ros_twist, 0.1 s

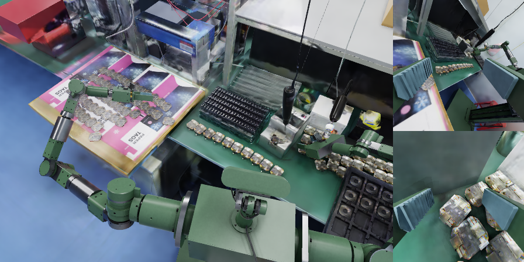R 548 -267 58, 54 47 -70, 67 -75 1, 75. L 494 458 248, 32 -91 -25, -69 -41 60, 80. Camera -264 66 1119, 58 14 -80, 23 -97 0

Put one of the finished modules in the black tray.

right_twist: {linear: {x: 0.010, y: -0.021, z: -0.057}, angular: {x: 0.01, y: -0.04, z: -0.03}}
right_gripper: {position: 0.061}
left_twist: {linear: {x: 0.000, y: 0.000, z: 0.000}, angular: {x: 0.00, y: 0.00, z: 0.00}}
left_gripper: {position: 0.080}
